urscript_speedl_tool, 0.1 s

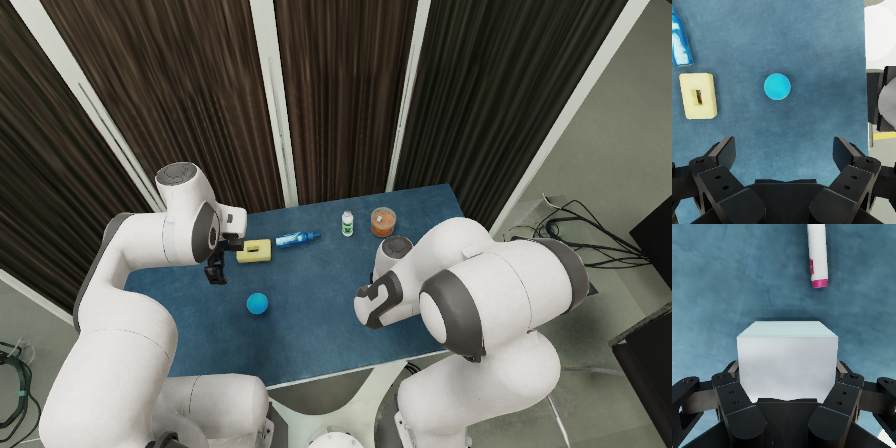R 134 1093 451, 1 100 0, 48 0 -88, 67. L -276 842 448, 1 100 -2, 5 -2 -100, 85. Camera 1143, -1 83 56, 100 1 0

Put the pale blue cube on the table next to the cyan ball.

speedl(in_tool([0.000, -0.001, -0.043, 0.00, 0.00, 0.00]), a=5) # right
rq_move(174) # right
speedl(in_tool([0.000, 0.000, 0.000, 0.00, 0.00, 0.00]), a=5) # left
rq_move(0) # left
